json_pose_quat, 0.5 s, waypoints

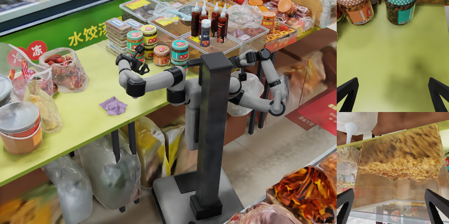R 269 -269 149, 76 0 -65, 0 100 0, 89. L 374 233 157, 38 -67 -64, -88 -48 -3, 89. Base. Camera -1677 711 1515, 75 -23 -62, -29 -96 0
{"right": {"position": [0.269, -0.269, 0.149], "rotation": [0.420, -0.001, 0.908, 0.002], "gripper": 0.089}, "left": {"position": [0.374, 0.233, 0.157], "rotation": [0.207, 0.774, -0.468, 0.373], "gripper": 0.089}, "base": [0.000, 0.000, 0.000]}

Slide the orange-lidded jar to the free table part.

{"right": {"rotation": [0.420, -0.002, 0.908, 0.001], "gripper": 0.088}, "left": {"position": [0.516, 0.158, 0.171], "rotation": [0.173, 0.820, -0.332, 0.433]}}
